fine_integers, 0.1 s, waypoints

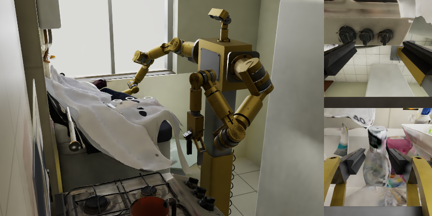R 638 -748 -15, 96 0 -29, 1 -100 1, 50. L 349 489 122, -1 1 -100, 2 -100 -1, 91. Camera 936 1678 854, -32 -88 -34, -94 34 0
63785,-74752,-1467,25167,194,18688,5047,34910,48886,12181,-31315,-332,166,9100

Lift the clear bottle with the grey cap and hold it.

63752,-74689,-1356,25161,117,18734,948,34923,48870,12198,-31307,-350,186,9100
